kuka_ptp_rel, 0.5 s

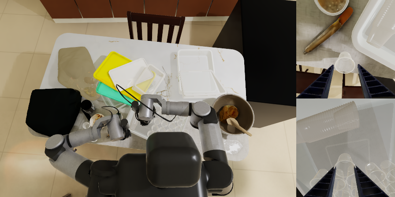R joints -82 -19 74 -85 -73 87 -62, 313 30 52, 0 0 -100, 82 -57 0, 41. L joints -36 65 -49 -136 61 91 12, 211 201 49, 0 0 -100, 9 -100 0, 55. Camera 65 44 1204, 32 -1 -95, -2 -100 0

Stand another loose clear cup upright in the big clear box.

R: PTP_REL {A1 0.47, A2 0.38, A3 0.38, A4 1.09, A5 0.35, A6 -0.57, A7 -0.41}
R: GRIP(56.3)
L: PTP_REL {A1 0.71, A2 0.01, A3 -0.59, A4 0.47, A5 -1.23, A6 -1.24, A7 0.63}
L: GRIP(44.8)
